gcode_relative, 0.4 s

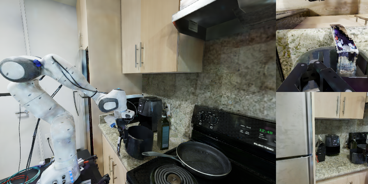R 320 -119 129, 7 -1 -100, 16 99 0, 61. Camera -43 -743 558, 61 78 -14, 79 -62 0

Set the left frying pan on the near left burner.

G91 G1 X0.2 Y0.3 Z-0.2 A0.0 B0.0 C0.0 S60.9
